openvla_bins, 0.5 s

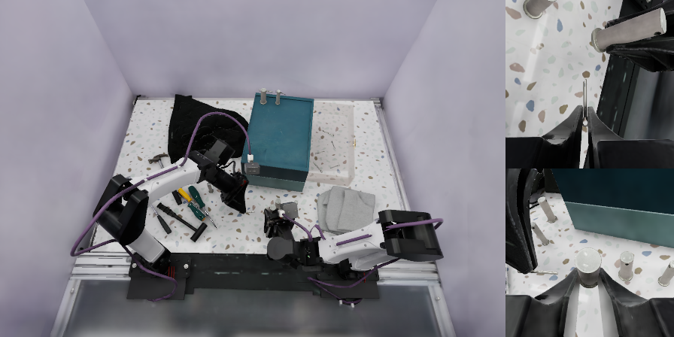R 55 135 910, -25 -76 60, 96 -12 25, 19. L -29 130 928, 73 55 40, 22 36 -91, 3. Camera 979, -1 -50 -87

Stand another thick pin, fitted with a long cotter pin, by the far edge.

128 128 128 128 128 128 0 142 114 100 96 132 136 0
